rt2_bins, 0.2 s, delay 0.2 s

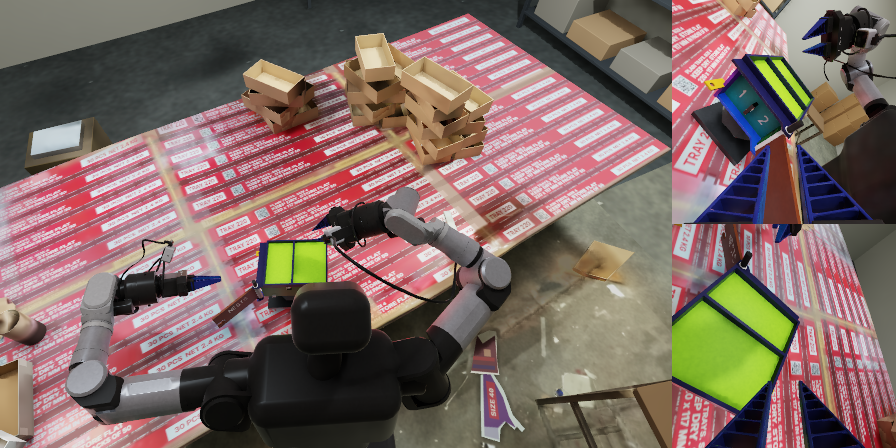R 403 5 259, 13 82 -56, 74 29 60, 28. L 305 295 218, 24 -95 -20, -61 -31 74, 28. Camera -200 -37 1220, 55 -1 -83, -6 -100 -3

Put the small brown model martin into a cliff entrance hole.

0 132 108 124 123 110 134 185 134 123 128 137 113 121 186
